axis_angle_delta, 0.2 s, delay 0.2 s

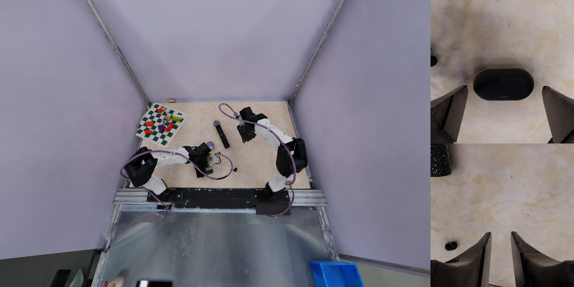R 318 -175 124, 29 13 -95, 39 -92 0, 23. L 162 96 26, 6 -29 -95, -97 -24 1, 86. Camera -186 -29 974, 49 4 -87, 1 -100 -4

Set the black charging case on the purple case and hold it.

right position: 0.0 0.0 0.0; rotation: -0.53 0.79 0.31 0.1; gripper: 2.2
left position: 0.1 0.1 -1.2; rotation: 0.58 0.14 0.80 1.5; gripper: 8.7
